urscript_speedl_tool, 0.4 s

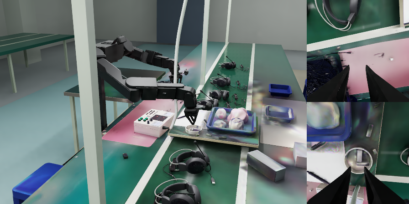R 226 687 1559, 18 98 4, -31 10 -95, 32. L 182 654 2148, 23 96 -13, -50 0 -87, 40. Camera 812, 0 34 94, 100 0 0

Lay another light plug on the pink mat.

speedl(in_tool([0.008, -0.002, 0.037, -0.02, 0.00, 0.02]), a=5) # right
rq_move(172) # right
speedl(in_tool([0.000, 0.000, 0.000, 0.00, 0.00, 0.00]), a=5) # left
rq_move(154) # left
